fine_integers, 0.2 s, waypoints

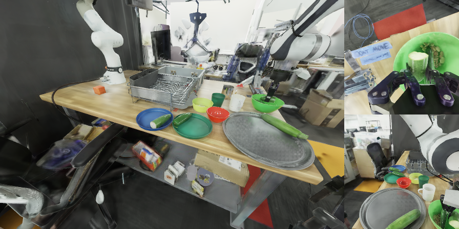R 574 -313 64, -1 0 -100, -37 93 0, 35. Camera 263 485 359, 74 -39 -54, -45 -89 2
57439,-31336,6368,5868,-30771,-29,3475

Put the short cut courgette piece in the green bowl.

57509,-31407,5434,5886,-30777,-11,0
